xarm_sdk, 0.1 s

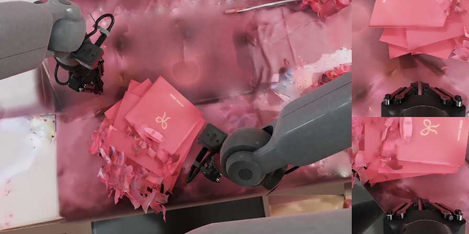R 263 -76 11, 12 15 -98, 79 -62 0, 9. L 457 158 10, -14 -13 -98, -80 60 3, 9. Camera 116 16 1076, 24 -3 -97, -11 -99 0
right.set_servo_cartesian([262.9, -75.6, 10.8, 179.9, -10.9, 51.9])
right.set_gripper_position(82)
left.set_servo_cartesian([457.1, 158.0, 10.3, 178.0, -10.7, -126.2])
left.set_gripper_position(81)

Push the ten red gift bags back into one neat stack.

right.set_servo_cartesian([258.8, -77.5, 5.9, 179.9, -10.8, 52.0])
right.set_gripper_position(73)
left.set_servo_cartesian([457.2, 156.8, 5.3, 178.1, -10.7, -126.3])
left.set_gripper_position(72)
